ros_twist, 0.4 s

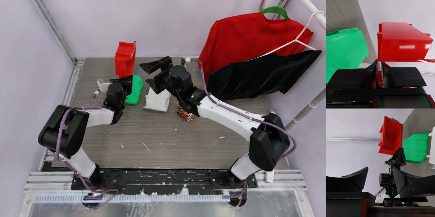R 370 65 297, 80 57 -18, -8 -19 -98, 80. L 463 162 154, 98 3 -18, 18 -16 97, 9. Camera -113 -7 854, 49 1 -87, -1 -100 -1

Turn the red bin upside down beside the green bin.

right_twist: {linear: {x: -0.037, y: -0.017, z: -0.029}, angular: {x: -0.26, y: -0.02, z: 0.13}}
right_gripper: {position: 0.089}
left_twist: {linear: {x: -0.002, y: 0.105, z: -0.018}, angular: {x: 0.43, y: -0.03, z: -0.11}}
left_gripper: {position: 0.000}
